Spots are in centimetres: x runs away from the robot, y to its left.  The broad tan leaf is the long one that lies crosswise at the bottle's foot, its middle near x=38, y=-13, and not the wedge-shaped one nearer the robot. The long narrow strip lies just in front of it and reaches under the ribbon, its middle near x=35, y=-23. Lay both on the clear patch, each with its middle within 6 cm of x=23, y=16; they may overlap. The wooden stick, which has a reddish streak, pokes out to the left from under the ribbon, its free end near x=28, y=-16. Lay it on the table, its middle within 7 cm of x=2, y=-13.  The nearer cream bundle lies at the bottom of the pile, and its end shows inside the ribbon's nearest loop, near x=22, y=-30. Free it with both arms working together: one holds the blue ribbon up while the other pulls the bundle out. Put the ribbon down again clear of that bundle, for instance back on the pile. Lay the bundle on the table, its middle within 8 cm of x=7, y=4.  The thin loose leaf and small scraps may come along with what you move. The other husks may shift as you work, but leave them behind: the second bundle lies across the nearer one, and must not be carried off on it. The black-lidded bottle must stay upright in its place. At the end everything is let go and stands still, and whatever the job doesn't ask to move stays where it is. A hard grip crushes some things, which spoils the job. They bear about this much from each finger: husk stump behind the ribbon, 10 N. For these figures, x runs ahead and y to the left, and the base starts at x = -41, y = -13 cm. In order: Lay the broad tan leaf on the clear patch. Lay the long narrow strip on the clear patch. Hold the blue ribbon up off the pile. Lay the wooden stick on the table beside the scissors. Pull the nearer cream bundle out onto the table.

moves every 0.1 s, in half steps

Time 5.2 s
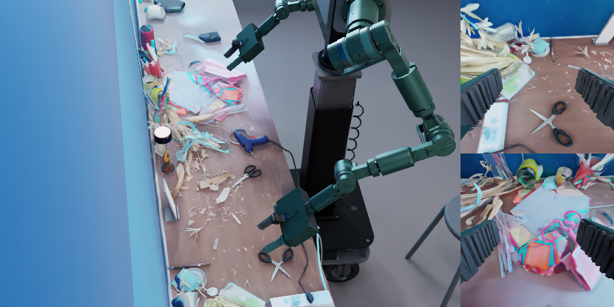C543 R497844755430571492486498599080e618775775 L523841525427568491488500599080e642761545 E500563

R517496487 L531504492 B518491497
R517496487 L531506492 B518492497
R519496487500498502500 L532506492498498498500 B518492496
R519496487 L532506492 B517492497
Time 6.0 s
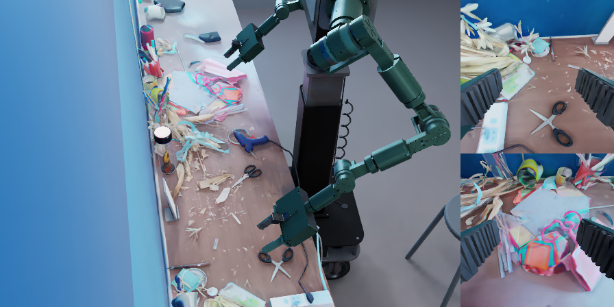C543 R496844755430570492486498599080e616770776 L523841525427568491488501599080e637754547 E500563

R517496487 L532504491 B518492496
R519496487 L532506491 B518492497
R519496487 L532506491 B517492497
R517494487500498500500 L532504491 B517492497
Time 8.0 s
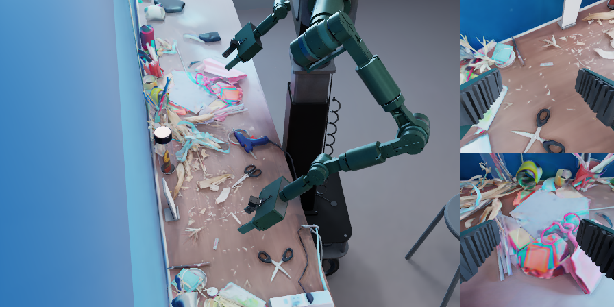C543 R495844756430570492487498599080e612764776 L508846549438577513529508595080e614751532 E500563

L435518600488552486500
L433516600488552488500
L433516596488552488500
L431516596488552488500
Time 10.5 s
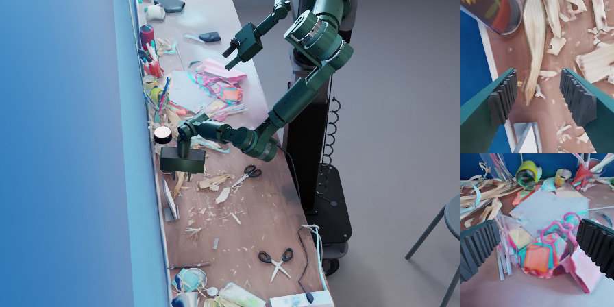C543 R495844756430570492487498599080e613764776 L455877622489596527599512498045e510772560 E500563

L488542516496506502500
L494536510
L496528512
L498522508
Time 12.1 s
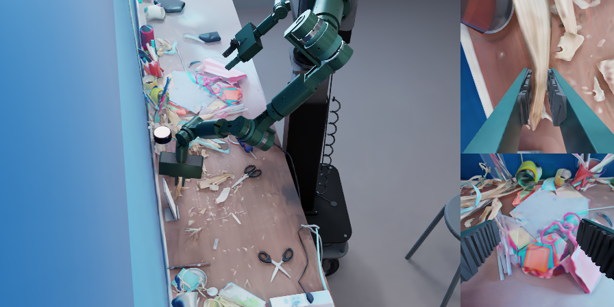C543 R495844756430570492487498599080e613764776 L453885624490596526599512495017e509774571 E500563

L504492488
L511482476
L519472467500500500490
L527466459500500500490
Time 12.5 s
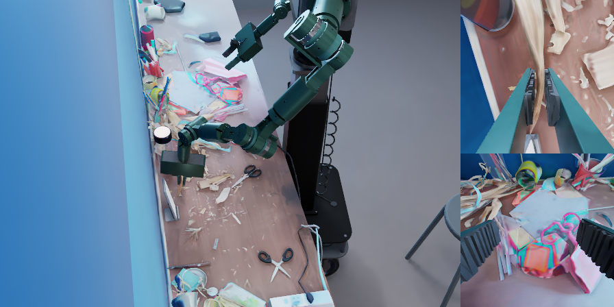C543 R495844756430570492487498599080e613764776 L456880621489596527599512496011e512773561 E500563

L547454447500502500490
L566444438
L570464416498498500490
L567484396498494500490
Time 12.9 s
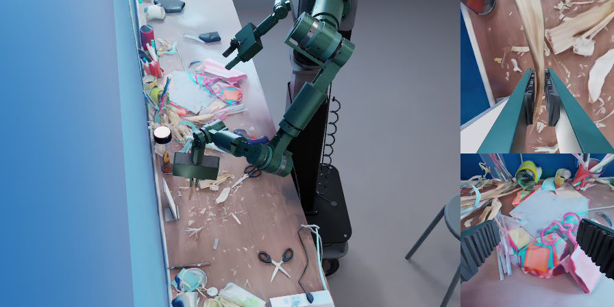C543 R495844756429570492487498599080e613764776 L469871606489596527599512497011e522771539 E500563

L567496388498494500490
L567504384498494500490
L567506384500494500490
L565504384500494500490
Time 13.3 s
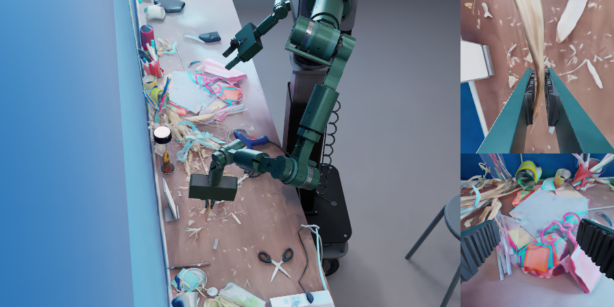C543 R495844756429570492487498599080e613764776 L483871582487596526599513502011e536764520 E500563

L563504390498494500490
L563506394498494500490
L550524415
L540540437
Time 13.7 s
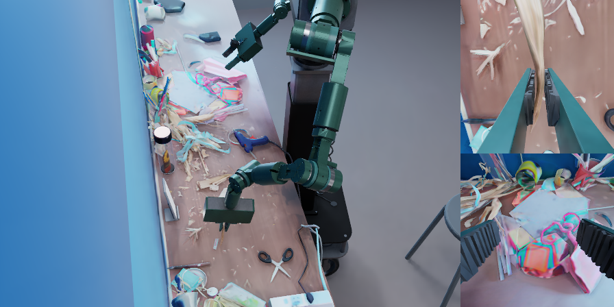C543 R495844756429570492487498599080e613764776 L494875561486596525599513505011e546756510 E500563

L527546463
L517546476
L508536490
L504526498
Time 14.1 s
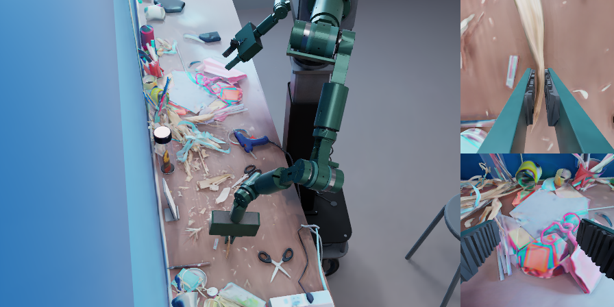C543 R495844756429570492487498599080e613764776 L498883556487596524599513505011e547758512 E500563

L500512500
hold
hold
hold
hold
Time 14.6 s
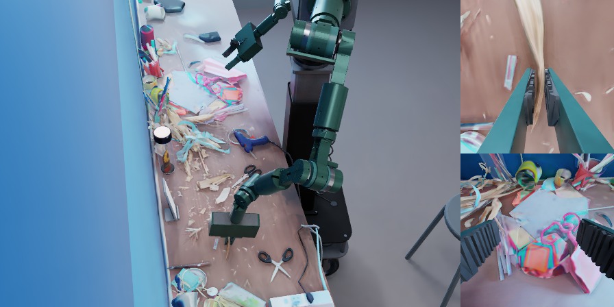C543 R495844756429570492487498599080e613764776 L498884556487596524599513505011e547758512 E500563

L502500500500500500528
L502500500500500500528
L500498500500500500521
L500498500500500500510
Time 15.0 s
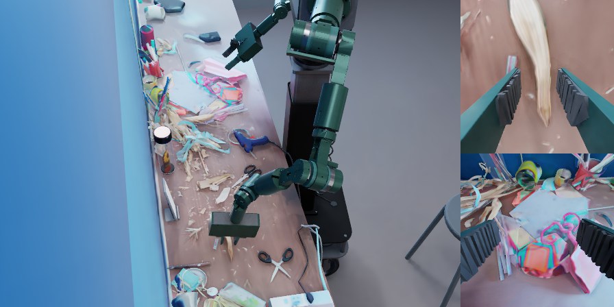C543 R495844756429570492487498599080e613764776 L498884557487596525599513505038e547758512 E500563

L500484502
L500470504
L496452510
L494436518502498498500
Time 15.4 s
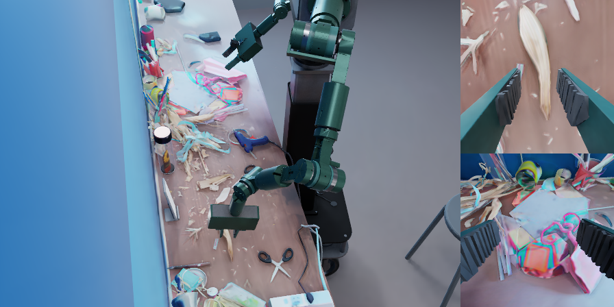C543 R495844756429570492487498599080e613764776 L497876560487596526599512506038e547756510 E500563

L481452543504496498500
L470474567506494498500
L459490593508494498500
L453498609510492498500
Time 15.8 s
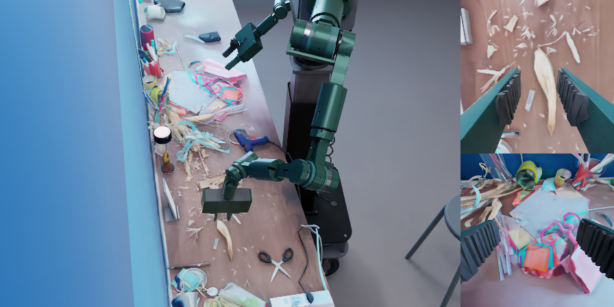C543 R495844756429570492487498599080e613764776 L491871575488595529599510511038e544760515 E500563

L451500617510492498500
L451502615510492498500
L451500615512492498500
L451500615510492496500
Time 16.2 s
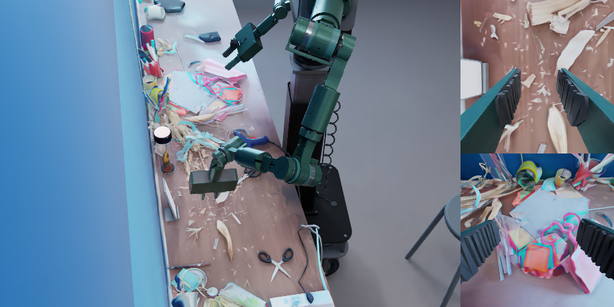C543 R495844756429570492487498599080e613764776 L480872599487593535598507518038e536771529 E500563

L449500615510492496500
L449500617510492498500
L453500617510492498500
L451500615512492498500
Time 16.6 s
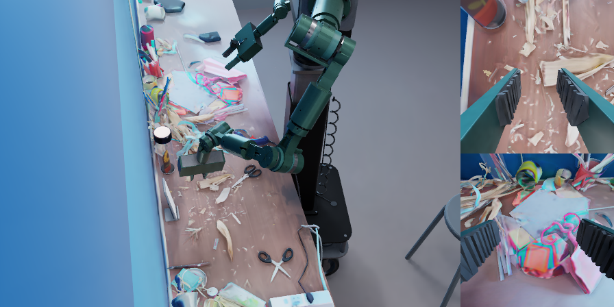C543 R495844756429570492487498599080e613764776 L469873623486590541597503525038e527777547 E500563

L455500603510492496500
L461498593508494496500
L472498563506496500500
L483496540504498500500
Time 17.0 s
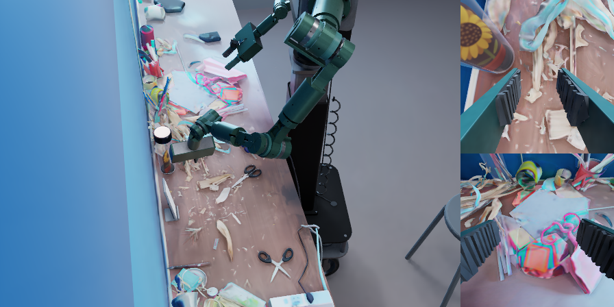C543 R495844756429570492487498599080e613764776 L461872640486588546596501529038e521779562 E500563

L493498520
L502500504
hold
hold
